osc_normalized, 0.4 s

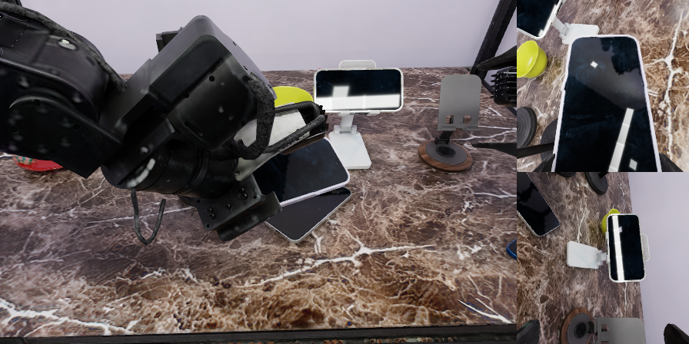R 233 -264 194, 65 60 -48, 64 -8 76, 94. L 152 32 151, 56 -46 -69, -83 -38 -42, 76. Camera -157 32 435, 75 -1 -66, -2 -100 -1

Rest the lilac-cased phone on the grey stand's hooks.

[-0.001, 0.007, -0.006, 0.005, 0.010, 0.013, -1.00, 0.414, -0.443, -0.060, 0.112, -0.314, -0.451, -0.29]
